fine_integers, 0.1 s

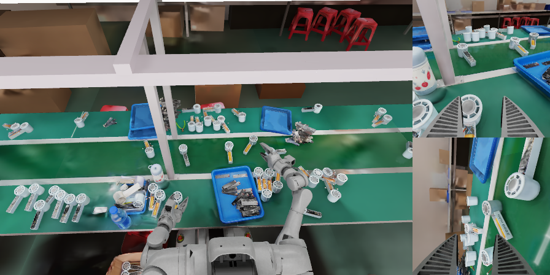R 663 -301 153, 88 29 -38, -36 -12 -93, 64. L 375 206 100, 83 -22 -52, -26 -97 0, 72. Camera -121 78 1242, 63 -2 -78, -2 -100 1
66342,-30062,15291,-16639,11990,-8127,6405,37528,20580,10003,26122,-3407,14707,7177

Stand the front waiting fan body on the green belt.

66341,-30072,15282,-16637,11996,-8130,6537,35765,22037,9784,26245,-3142,14676,7236
